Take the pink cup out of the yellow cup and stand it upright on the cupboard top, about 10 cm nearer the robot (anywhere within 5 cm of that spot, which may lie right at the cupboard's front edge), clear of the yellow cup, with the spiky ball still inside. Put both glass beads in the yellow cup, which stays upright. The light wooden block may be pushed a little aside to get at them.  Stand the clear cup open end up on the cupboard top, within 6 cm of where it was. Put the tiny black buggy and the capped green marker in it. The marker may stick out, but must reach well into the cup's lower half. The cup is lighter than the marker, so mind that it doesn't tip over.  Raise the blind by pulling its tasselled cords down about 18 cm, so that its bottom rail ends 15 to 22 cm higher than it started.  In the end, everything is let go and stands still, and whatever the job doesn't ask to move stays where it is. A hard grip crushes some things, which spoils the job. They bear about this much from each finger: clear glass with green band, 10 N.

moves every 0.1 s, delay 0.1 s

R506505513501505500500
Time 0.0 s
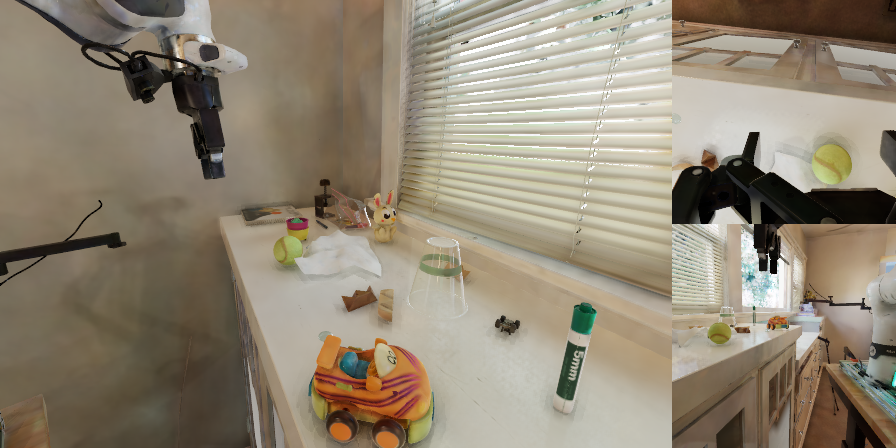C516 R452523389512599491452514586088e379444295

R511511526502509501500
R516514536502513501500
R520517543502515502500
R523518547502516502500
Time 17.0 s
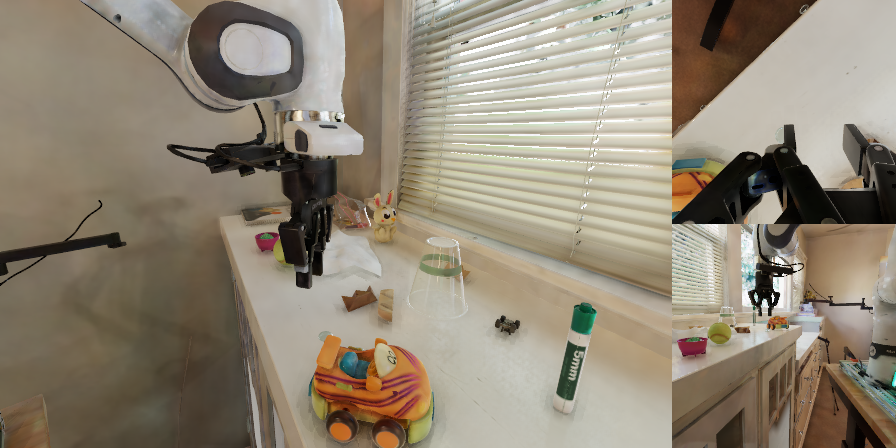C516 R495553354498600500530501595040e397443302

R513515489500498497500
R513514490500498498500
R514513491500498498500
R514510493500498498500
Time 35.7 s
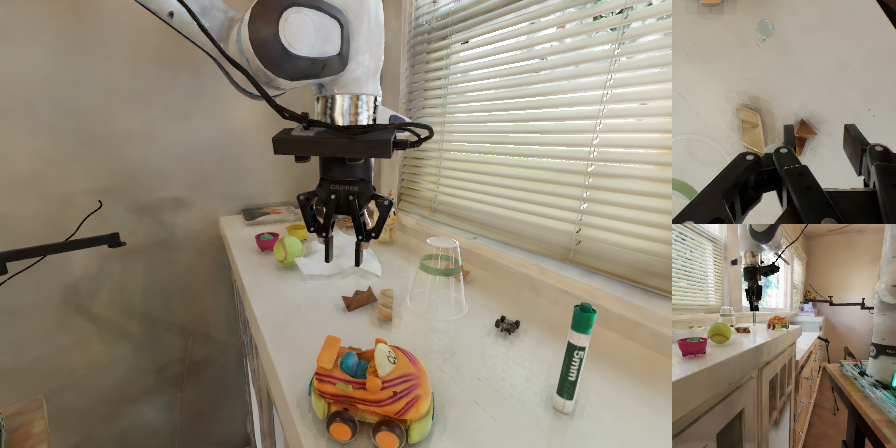C516 R507547358498600496404499526041e407445307

R504515463504487498500
R503519465504489498500
R503522470504493498500
R502521477504496498500
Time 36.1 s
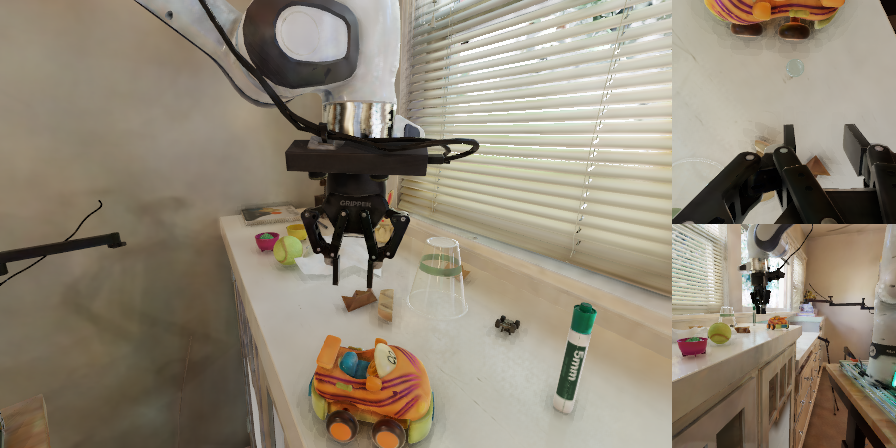C516 R510551346498600496401499515041e407445306

R501520484504497498500
R501518489504498498500
R501516492504499498500
R501513494503499498500
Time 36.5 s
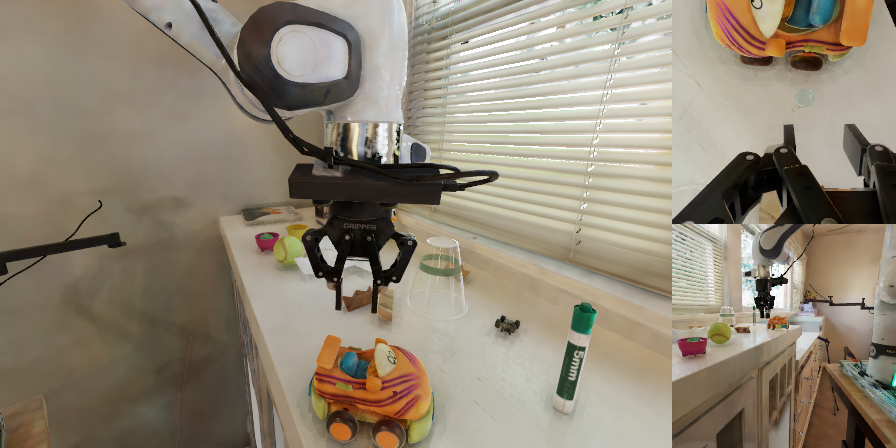C516 R511556341498600497401499512041e407445305

R501512495503499498500
R501511495503499498500
R502511494503499498500
R502511493503499498500
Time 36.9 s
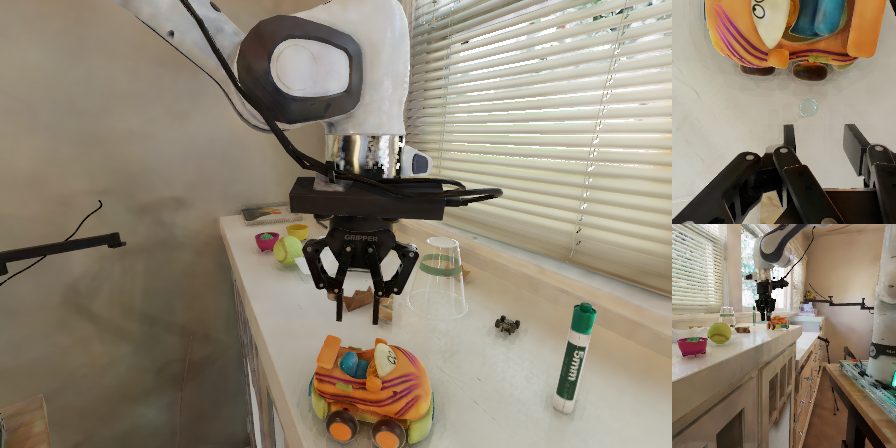C516 R511559339498600497401498512041e408445305

R502509494503499498500
R501506496503499498500
R501504498503499498500
R500503500503499497500
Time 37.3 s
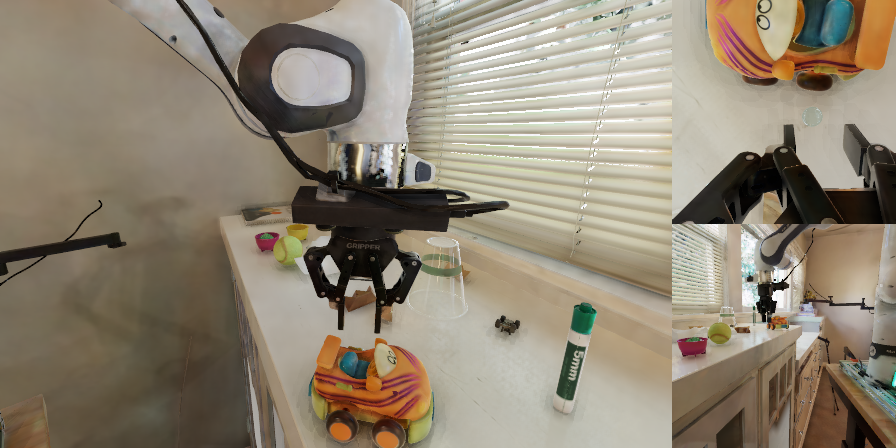C516 R511560338498600497401498512041e409445305

R500503500503499497500
R500503500503500498500
R498502499503500498500
R498500500
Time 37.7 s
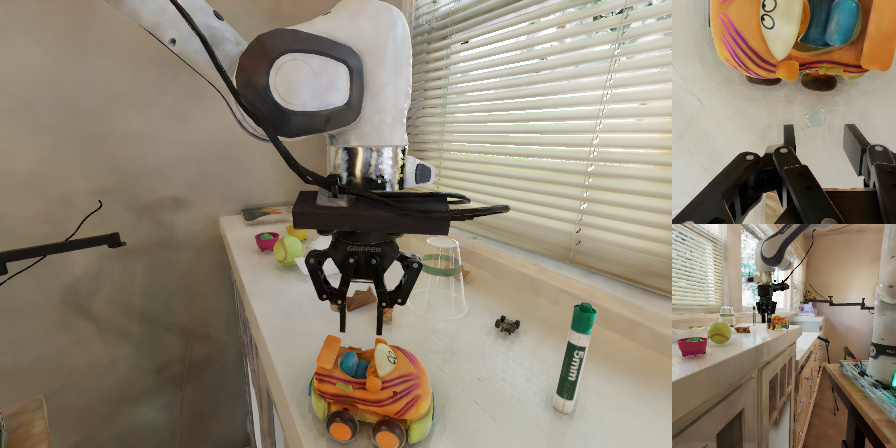C516 R512561338499600498401499512041e409445305

R498498500
R497497501
R497497502
R498498501
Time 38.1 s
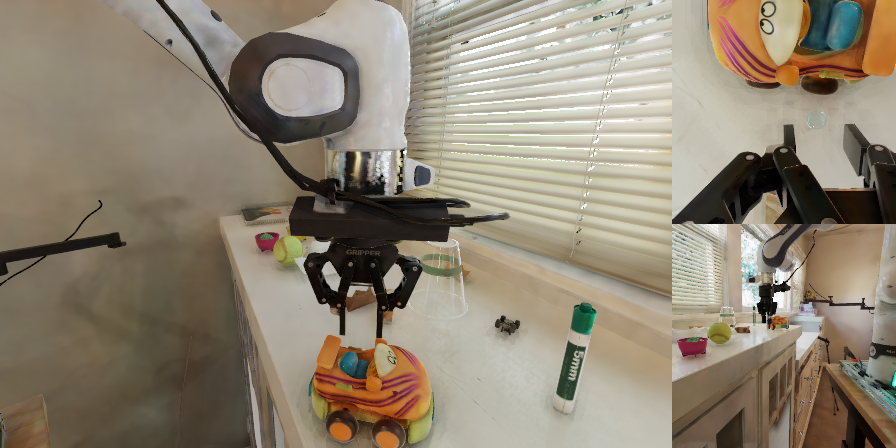C516 R512562337500600500401500512041e408445305

hold
hold
hold
hold
